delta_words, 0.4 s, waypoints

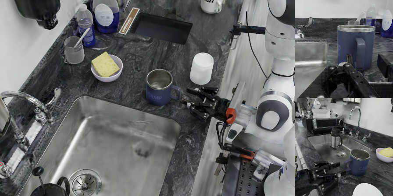R 133 890 697, -90 -2 44, 44 -1 90, 47. Camera 942, 0 79 61, 100 0 0

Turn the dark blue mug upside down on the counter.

R left 31 down 4 away 9 tipnear 1 ccw 1 open 1
